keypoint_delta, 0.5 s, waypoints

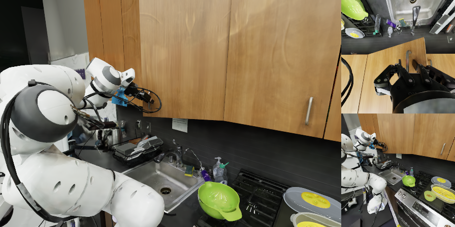R -116 120 912, 65 54 53, -64 1 77, 45. Camera 722, 0 20 98, 100 0 0

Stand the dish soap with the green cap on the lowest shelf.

R447479485503494494514494492
